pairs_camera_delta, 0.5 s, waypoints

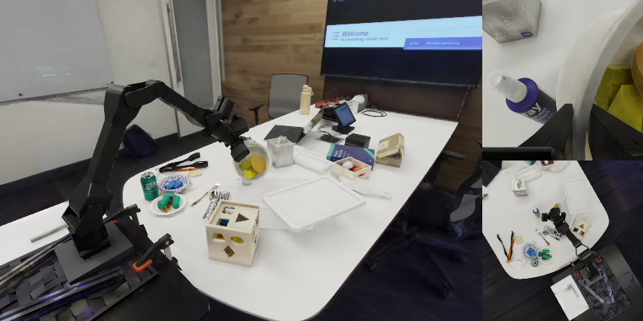R 4 -54 955, 53 33 78, 40 71 -57, 7. Camera 638, -2 -90 -45

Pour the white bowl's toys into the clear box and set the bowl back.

position x=+2 y=+6 z=-21 rotation rx=+11.6 ry=+2.2 rz=+2.7 grip=-1
